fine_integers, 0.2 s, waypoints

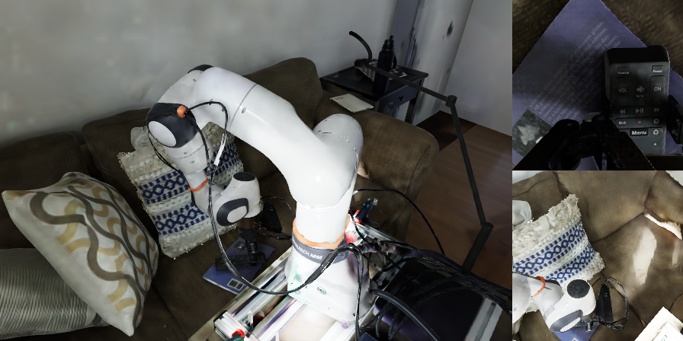R 92 300 183, -1 -10 -99, -61 -78 9, 46. Camera -522 -296 1158, 60 56 -57, 69 -73 0
9223,30027,18261,28741,-9865,345,4583

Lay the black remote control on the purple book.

9303,29955,18278,28737,-9873,334,6841
